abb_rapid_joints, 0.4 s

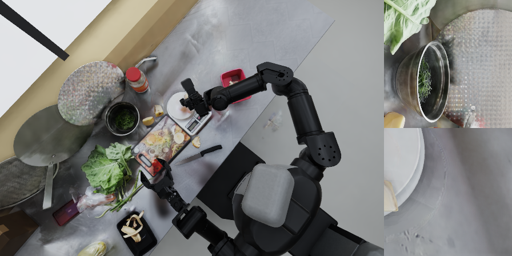R joints -83 -41 103 -97 -136 -1 -67, 565 -187 54, 47 -17 -87, -34 -94 0, 51. L joints 20 7 5 -140 7 40 -7, 483 217 144, 95 -16 -26, -17 -99 0, 92. Camera 341 45 1191, 8 -10 -99, -77 -63 0
T_ROB_R: MoveAbsJ [-83.2,-41.0,102.5,-97.0,-135.8,-0.5,-66.8], vmax, fine, tool0;
T_ROB_R: g_MoveTo 50.9;
T_ROB_L: MoveAbsJ [20.0,6.8,4.7,-139.6,7.2,40.1,-7.3], vmax, fine, tool0;
T_ROB_L: g_MoveTo 92.4;

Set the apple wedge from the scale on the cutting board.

T_ROB_R: g_MoveTo 32.7;
